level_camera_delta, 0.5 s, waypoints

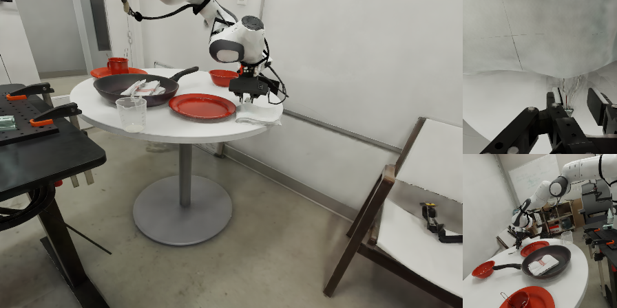R 99 310 956, 10 87 49, -99 3 14, 34. Camera 336, 6 52 85, 99 -11 0

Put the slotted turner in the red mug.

R502513500500500499500
